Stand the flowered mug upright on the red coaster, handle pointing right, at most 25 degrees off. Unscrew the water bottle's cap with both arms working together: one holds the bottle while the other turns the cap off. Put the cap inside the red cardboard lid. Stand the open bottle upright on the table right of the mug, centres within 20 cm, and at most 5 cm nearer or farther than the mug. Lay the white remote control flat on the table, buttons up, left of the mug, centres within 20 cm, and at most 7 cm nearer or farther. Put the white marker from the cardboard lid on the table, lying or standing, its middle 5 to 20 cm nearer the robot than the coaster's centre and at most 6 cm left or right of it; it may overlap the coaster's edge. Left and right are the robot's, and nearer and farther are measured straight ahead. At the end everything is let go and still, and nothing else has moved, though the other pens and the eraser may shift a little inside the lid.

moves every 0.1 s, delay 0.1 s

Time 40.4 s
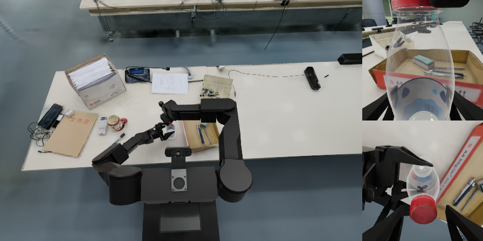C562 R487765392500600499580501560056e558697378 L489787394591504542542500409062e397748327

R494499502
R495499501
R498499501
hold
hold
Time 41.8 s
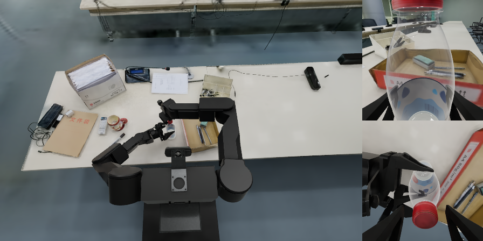C562 R485764394499600500580501560049e556696378 L489787394591504542542500409062e397748327

R500503497500499500460
R501504497499499500470
R501503498499500500470
R501503498499500500470
R501502498499492500490
R501502498499485500490
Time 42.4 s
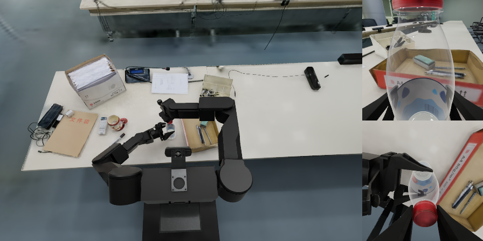C562 R485764394499600500579500562031e556694378 L489787394591504542542500409062e397748327

R503502499500472499490
R503502499500461499490e502478501
R504502501500458499490e499476501
R505502501500457498490
R505501503500458498490
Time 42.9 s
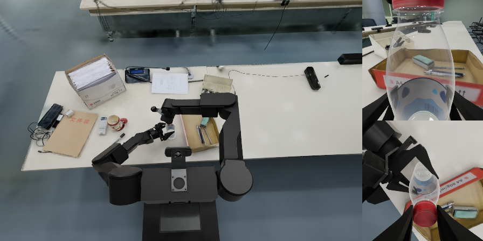C562 R485764393499600500524500597031e557686379 L489787394591504541541500409062e397747327

R504500504500458498490
R503499505501457498490
R502498506501458499490
R502498507501458499490
R502497508501459499490
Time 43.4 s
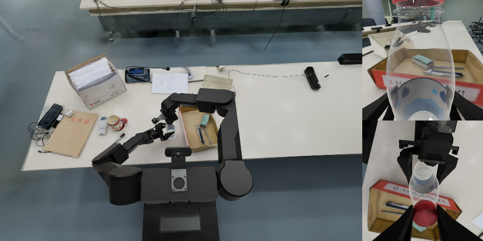C562 R485763392498600499442500581031e552681379 L489787394591504541541500409062e397747327

R501488508501478499490e495504500
R500479508e502493499
R500477508
R501479508
R502488506
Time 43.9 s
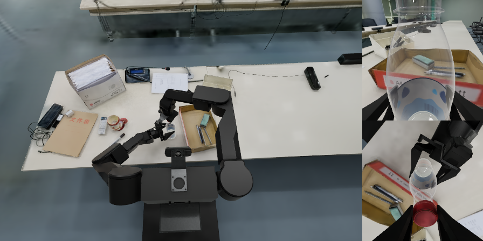C562 R485758392500600500421500561031e548680378 L489787394591504542542500409061e397747327

R503494504
R503495503
R503495503
R503495503
R503495504
R502496503
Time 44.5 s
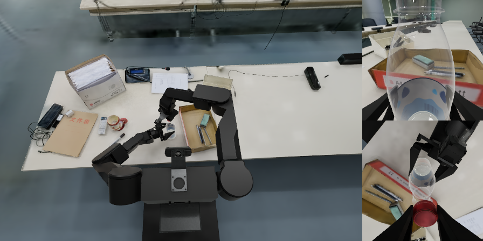C562 R485756393500600500421500561031e548678378 L489787394591504541541500409061e397747327

R501498502
hold
hold
R512497503499501501490
R524496505499503501490
R546505508498509502490
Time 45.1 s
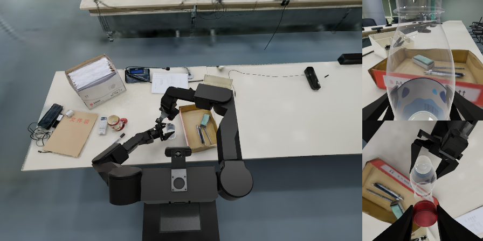C562 R488755394500600500422500563031e552678378 L489787394591504541541500409061e397747327

R558514506498512502490
R557534500497514502490 L489494503
R548552493496515502490 L478487507
R533565484496514502490 L455477517501493500490
R527567484497513501490 L437470528502487501490
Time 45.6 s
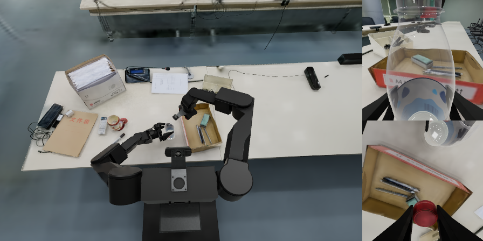C562 R514768400496600500441498581031e575687375 L485786395591504542542498409061e394746326

R523567484497513501490 L431471528503483500490
R522567487497514501490 L436478524502480500490
R515561490497509501490e506546488 L438488520501476499490e481497469
R510555496498506500490e497541491 L437495517500474500490e486503467
R501543498499504501490 L436498519500471499490
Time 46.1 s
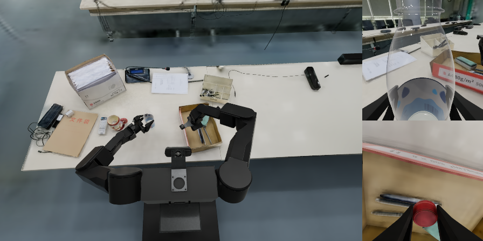C562 R524798396494600498457499590031e583707371 L450778409568504574574500432061e382739316

R499535500 L436496520502470499490
R492527498 L454504514501478499490
R492525496 L472513509501486499490
R495520495 L488520504500493499490
R497516495 L498524501
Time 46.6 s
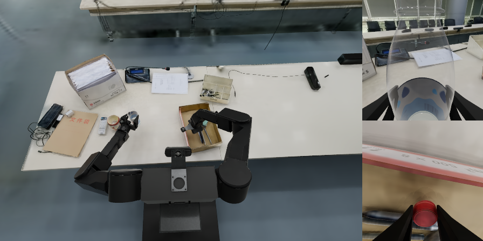C562 R525811397493600499461498592031e580716369 L424781417533503594594501467061e382742308

R496511495 L504517499
R495508494 L504513499
R495508494 L505507499
R495508494 L507504499
R495508494498498499514 L508502499
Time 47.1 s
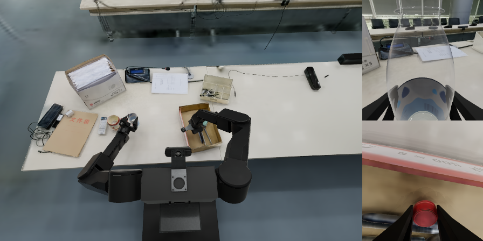C562 R526812397493600499461498592031e579717369 L422787417531503595595500469061e384745309

R495508494498498499514 L508502499
R495506495499499500513 L507501499
R499503497 L505501499
L504500499
L504500499
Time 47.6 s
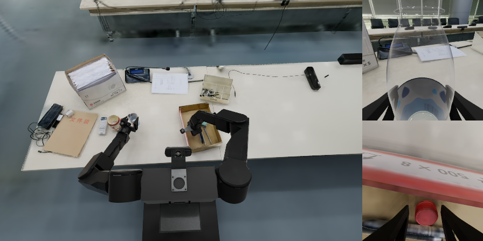C562 R524814396494600498460500592043e578718369 L423787417531503595595500469061e384745309

L503500499
R501494500 L503501499500501500540
R501488500 L503501499500501500540
R499472500500500500505 L501501500500500500535
R498458502501499501505 L498498501500500500514
R499450507502499502522 L498498501
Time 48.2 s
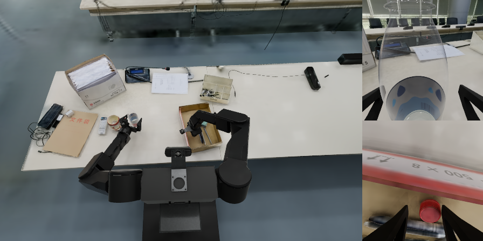C562 R525810394496600496460502592046e579716369 L424788416533504595595500467099e385745309

R498450507502500503520e520479498 L497498501
R497459504502499502533e517485497 L494496494
R497466501501500503524 L491494487
R498475502501500502524 L488490470
R499479504502500502513 L479488458
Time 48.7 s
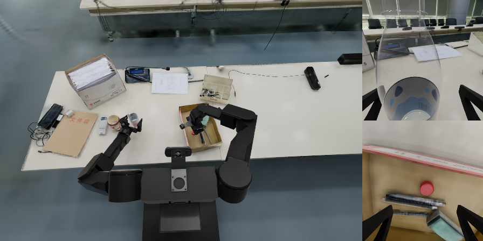C562 R524794395496600496460502592090e585709369 L425786413533503594594499467100e383745307

R500486503501500502507 L481487459e478484462
R499490502 L487486467e483486469
R500491503 L493487478
R500491504 L494490484
R500491504 L494493493
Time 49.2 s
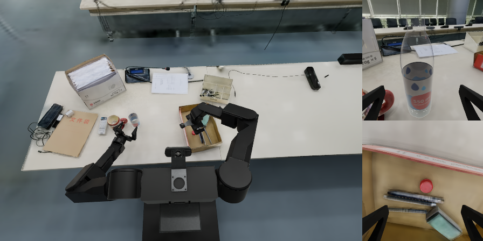C562 R525792395496600497459501591099e586707369 L419783398533504594594499467100e376739293

R500491504 L496495497
R500493503 L497497498
R499496500 L496497498
L496497498
L497498499
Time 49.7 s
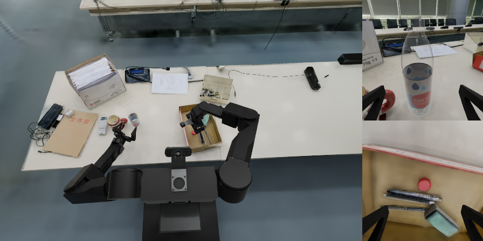C562 R524790395494600497460500591099e587706369 L418782397533503594594500467100e375738292

L498499500
L500499500
hold
hold
hold
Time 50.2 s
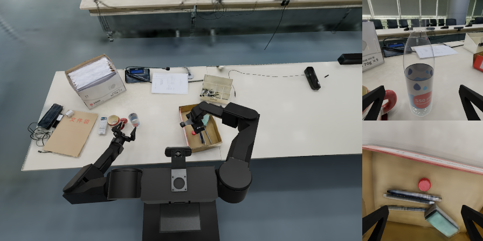C562 R524789395494600497460500591099e587706369 L418781397533503594594500467100e375738292

hold
hold
hold
hold
hold
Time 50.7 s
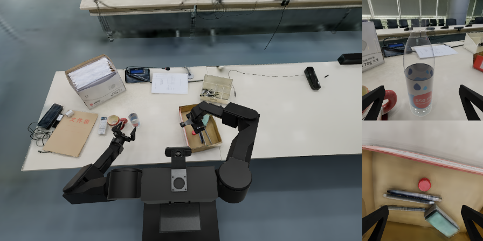C562 R524789395494600497460500591099e587706369 L418781397533503594594500467100e375737292

hold
hold
hold
hold
hold
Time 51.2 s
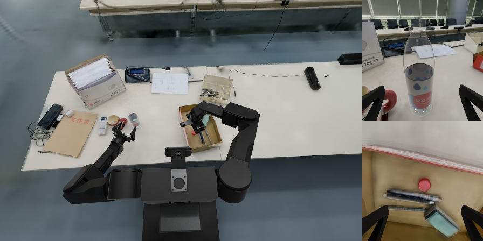C562 R524789395494600497460500591099e587706369 L418781397533503594594500467100e375737292

done
